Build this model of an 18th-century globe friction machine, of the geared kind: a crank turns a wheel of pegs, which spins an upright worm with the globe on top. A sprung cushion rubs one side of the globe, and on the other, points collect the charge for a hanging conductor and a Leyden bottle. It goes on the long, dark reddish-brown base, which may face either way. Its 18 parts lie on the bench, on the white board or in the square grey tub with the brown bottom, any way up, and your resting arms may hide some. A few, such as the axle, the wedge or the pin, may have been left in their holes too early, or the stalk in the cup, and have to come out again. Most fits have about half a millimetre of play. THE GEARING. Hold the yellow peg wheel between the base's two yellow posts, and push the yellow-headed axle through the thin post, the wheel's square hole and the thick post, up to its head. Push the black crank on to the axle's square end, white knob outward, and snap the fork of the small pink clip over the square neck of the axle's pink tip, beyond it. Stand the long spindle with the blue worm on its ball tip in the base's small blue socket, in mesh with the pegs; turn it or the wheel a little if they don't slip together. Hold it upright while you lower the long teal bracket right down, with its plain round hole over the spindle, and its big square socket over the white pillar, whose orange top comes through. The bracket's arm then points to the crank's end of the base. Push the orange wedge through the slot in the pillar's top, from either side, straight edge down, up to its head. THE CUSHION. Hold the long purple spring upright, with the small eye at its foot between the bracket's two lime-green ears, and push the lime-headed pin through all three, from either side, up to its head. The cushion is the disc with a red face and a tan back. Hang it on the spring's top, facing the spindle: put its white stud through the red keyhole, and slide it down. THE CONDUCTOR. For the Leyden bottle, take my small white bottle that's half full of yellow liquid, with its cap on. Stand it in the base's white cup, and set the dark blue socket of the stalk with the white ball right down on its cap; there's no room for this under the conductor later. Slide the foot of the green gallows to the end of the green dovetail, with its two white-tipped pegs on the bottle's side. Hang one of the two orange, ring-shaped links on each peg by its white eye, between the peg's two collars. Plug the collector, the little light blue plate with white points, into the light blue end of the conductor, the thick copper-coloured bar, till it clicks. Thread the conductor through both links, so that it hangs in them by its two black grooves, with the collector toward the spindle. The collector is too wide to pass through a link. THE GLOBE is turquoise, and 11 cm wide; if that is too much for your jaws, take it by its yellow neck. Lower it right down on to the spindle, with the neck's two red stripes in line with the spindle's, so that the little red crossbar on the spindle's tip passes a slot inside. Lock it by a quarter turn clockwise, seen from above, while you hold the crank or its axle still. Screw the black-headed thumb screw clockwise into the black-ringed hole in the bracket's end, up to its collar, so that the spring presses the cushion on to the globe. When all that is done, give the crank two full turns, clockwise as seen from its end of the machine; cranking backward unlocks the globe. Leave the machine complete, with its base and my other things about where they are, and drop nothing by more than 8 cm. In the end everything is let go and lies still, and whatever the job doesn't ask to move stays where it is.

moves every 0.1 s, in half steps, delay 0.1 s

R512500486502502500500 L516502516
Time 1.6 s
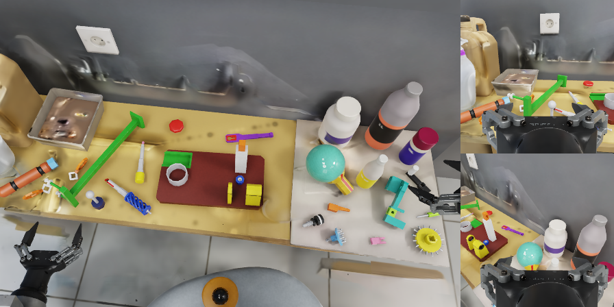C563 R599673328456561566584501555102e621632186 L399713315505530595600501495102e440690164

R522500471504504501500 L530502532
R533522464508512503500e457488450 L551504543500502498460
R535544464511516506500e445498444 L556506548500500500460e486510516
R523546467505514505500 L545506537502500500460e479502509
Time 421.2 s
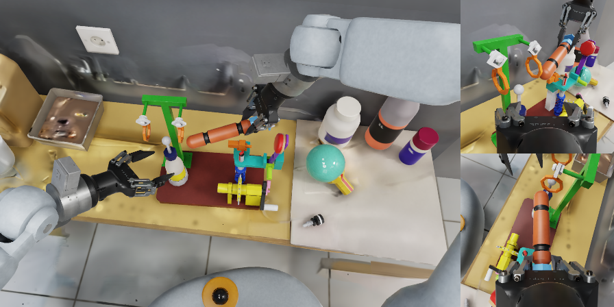C563 R508683361463593500477491597032e589568301 L461688341569548555566490426077e367640221

R504504501480510515490 L482496500503472480500e502502460
R499508494484508512490 L488500498508470483500
R499508494491504507490 L497506494514472486500
R500504498e510512503 L499512496518472488500
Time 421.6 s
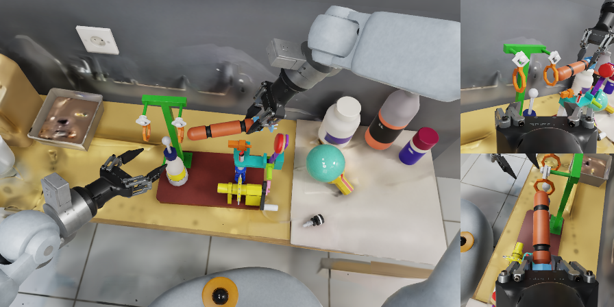C563 R509683361453588491484502599032e592573303 L457686344561534571579483441077e367640214

L501520494519474493500
L505518497523476493500
L508518497525478493500
L508520501525480495500
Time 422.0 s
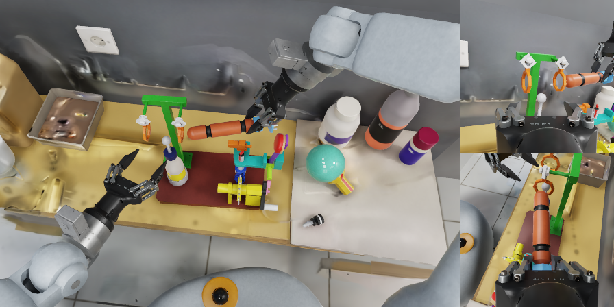C563 R509683361453588491484502599032e594575303 L456687345546516587589489455077e369646213

L505520505527480498500
L501520508529480498500
L503520510529482498500
L500518514526482500500e548588507
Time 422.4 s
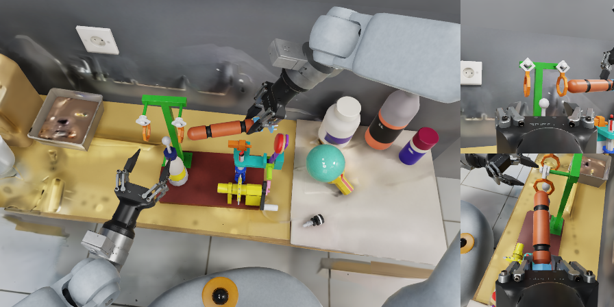C563 R509683361453588491484502599032e594575303 L457688347533494594594497467077e374659216

L499516510514488500500e535560497
L495510509512490498500
L495500509516492500500
L501508510516492500500
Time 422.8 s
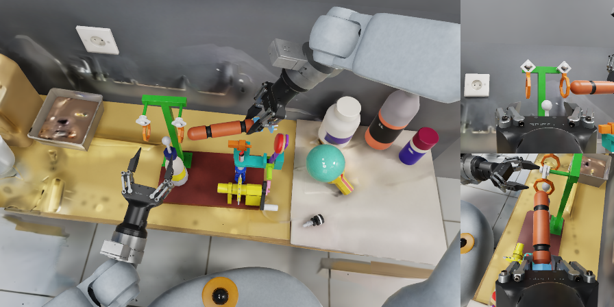C563 R509683361453588490484502599032e594575303 L458689349525480595597501474077e381671217

L495506509510492501500
L497508508508494501500e527534492
L497500508514494500500e533540493
L497504508510494499500
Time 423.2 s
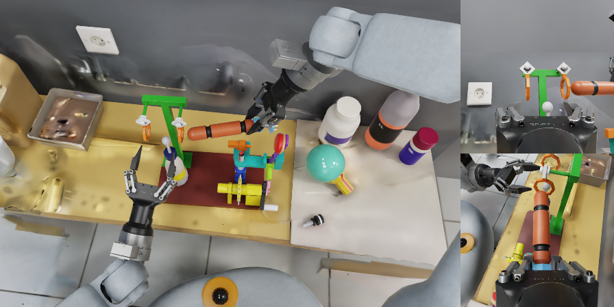C563 R509683361453588490484502599032e594575303 L458688351522471593598504479077e386678218

L495506507
L495502503
hold
hold
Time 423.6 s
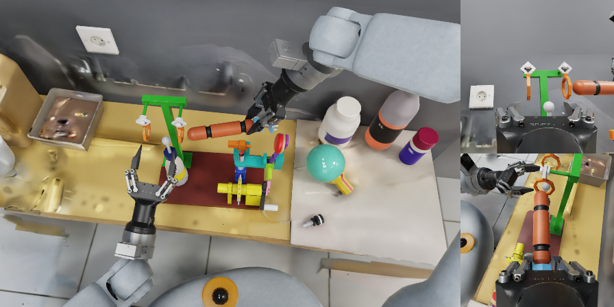C563 R509683361453588490484502599032e594575303 L458689352520468593598504481077e389681219

hold
R495500491500508500490 L502498512
R490500483500518500490 L505494525
R487496474500520500490 L506488531
R489496474500518500490 L504488531e519518509
R494498483500512500490 L503492519e518518499
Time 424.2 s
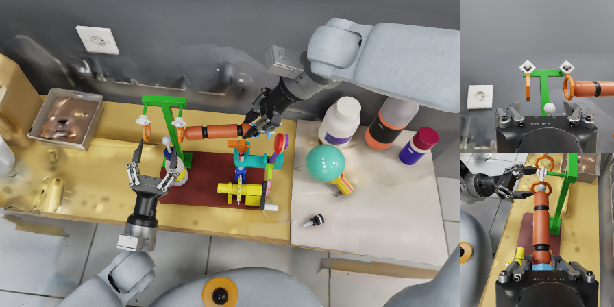C563 R507684358452588496496502600032e596573301 L459687356520468593598504480077e390683221

R498498486500510500490 L498496514
R497498490500512500490 L502498514
R496498487500510502490 L504494517
R495498489502508500490 L502494514
